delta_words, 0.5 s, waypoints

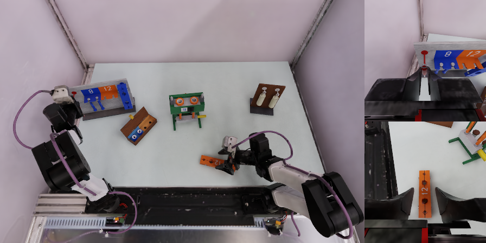R 140 910 353, -88 42 23, 25 0 97, 62. L -474 806 573, -19 21 96, 98 0 20, 14. Camera 960, -1 86 51, 100 1 0

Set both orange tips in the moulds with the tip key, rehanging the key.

R right 0 L left 1 up 2 away 7 tipaway 0 close 14
